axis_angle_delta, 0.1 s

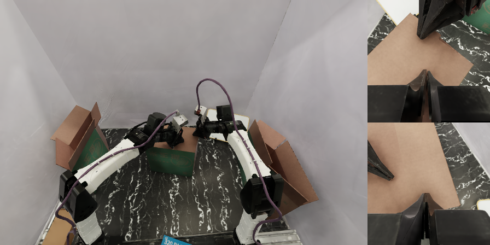R 436 -109 278, 35 82 -45, 92 -39 1, 0. L 390 -49 278, 46 -76 -46, -86 -52 0, 0. Camera -78 -56 867, 71 0 -71, 2 -100 1

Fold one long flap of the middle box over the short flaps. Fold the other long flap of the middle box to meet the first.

right position: -0.4 0.2 0.1; rotation: 0.37 0.93 0.02 0.8
left position: 0.1 0.1 -0.2; rotation: 0.61 0.27 0.74 0.4
